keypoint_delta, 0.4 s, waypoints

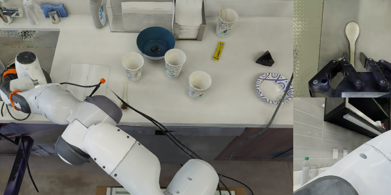R -570 1090 546, -32 95 -3, -7 0 100, 33. Camera 954, -1 89 45, 100 1 0

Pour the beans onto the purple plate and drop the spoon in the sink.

R528403503522505497508505486
